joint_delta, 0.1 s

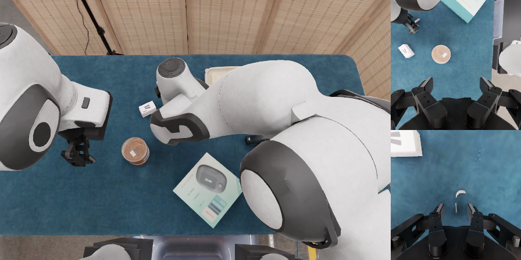R joints 17 34 16 -117 -16 147 -32, 493 68 27, -2 -1 -100, 50 -86 0, 43. L joints -1 -40 0 -155 0 111 45, 317 245 301, -6 -1 -100, -100 1 6, 85. Camera 148 -6 849, 36 2 -93, 5 -100 0

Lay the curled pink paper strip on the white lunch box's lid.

R501505497505489510493501
